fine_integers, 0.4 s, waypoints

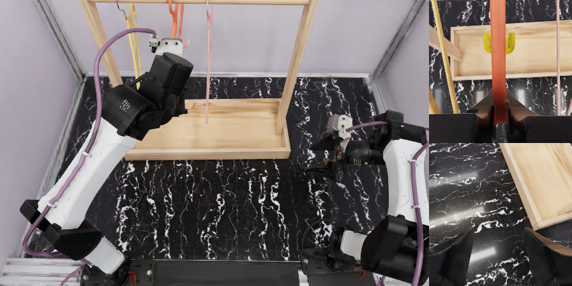R 215 -233 219, 34 86 -38, 94 -35 4, 64. L 318 112 366, 83 -6 -56, -9 -100 -2, 8. Camera -182 40 960, 53 -3 -85, -7 -100 -1
21526,-23307,21938,-17927,-12759,-12335,6384,31764,11247,36615,27495,-1450,14681,784

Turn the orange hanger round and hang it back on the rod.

21525,-23311,21933,-17933,-12763,-12328,6460,31861,11177,36547,27475,-1432,14709,2614
